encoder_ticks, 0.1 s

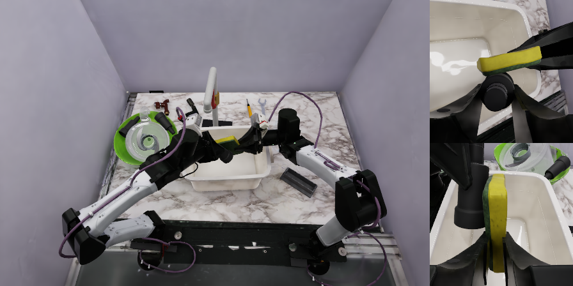R joints 26 93 61 15 -70 -19, 292 14 236, -12 99 -9, 99 12 4, 13. L joints -42 58 55 -23 -8 -46, 255 85 265, 76 -47 -44, -14 -79 60, 36. Camera -162 30 974, 53 8 -85, 10 -99 -3
2343,3106,2743,2224,1255,1835,13,1574,2710,2674,1785,1958,1524,36

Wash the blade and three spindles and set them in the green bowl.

2384,3111,2825,2167,1260,1854,0,1568,2709,2673,1786,1947,1524,0
